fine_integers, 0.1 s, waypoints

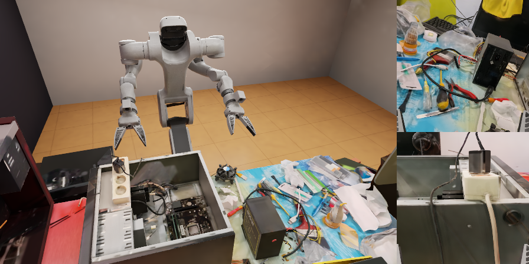R 216 -263 184, 94 -1 -35, -1 -100 0, 119. L 217 269 175, 93 3 -36, 14 -95 29, 119. Base. Camera 1191 -163 896, -81 17 -56, 21 98 0
21579,-26325,18373,25740,-61,17897,11865,21664,26909,17519,24235,4264,16732,11870,0,0,0

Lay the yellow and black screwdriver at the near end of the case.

21596,-26326,18353,25747,-64,17888,11865,21680,26905,17495,24240,4269,16723,11870,2328,-549,-34
